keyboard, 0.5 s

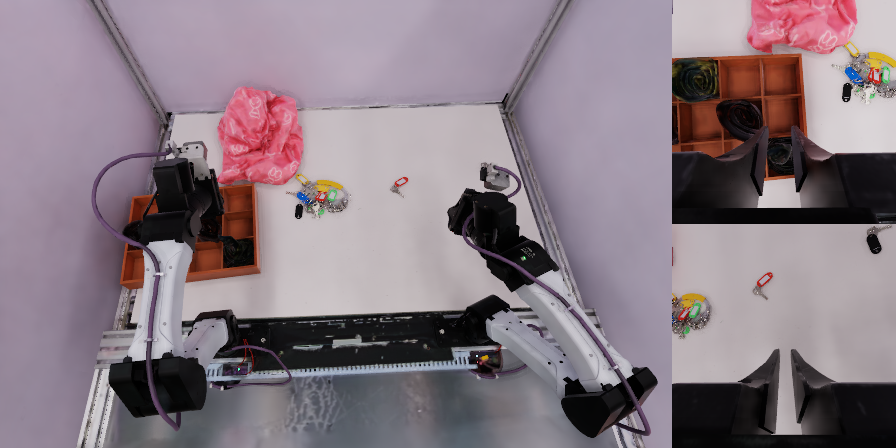R 276 754 432, -5 48 87, 97 22 -7, 14. L -284 734 451, -2 63 78, 99 -7 8, 25. Camera 947, 0 89 47, 100 0 0

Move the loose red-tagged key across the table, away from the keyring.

R> a20 f33 w41 k8 e5 j4 x1 L> a43 f14 w14 k8 q3 x1
